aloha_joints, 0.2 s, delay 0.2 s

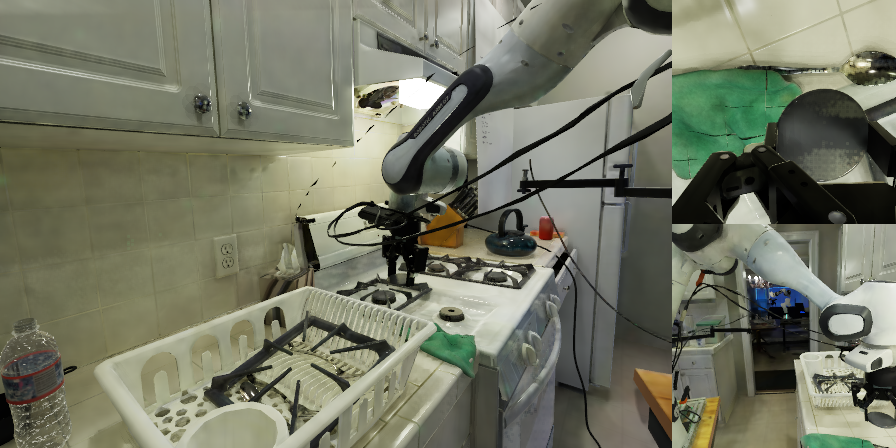R joints 10 27 -33 -110 23 136 91, 605 -221 126, 9 0 -100, 81 -58 7, 67. Camera 397 534 385, 44 -88 -15, -89 -45 -3
[0.181, 0.474, -0.578, -1.921, 0.397, 2.381, 1.584, 0.75]

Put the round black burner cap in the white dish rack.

[0.292, 0.395, -0.571, -1.941, 0.361, 2.344, 1.694, 0.30]
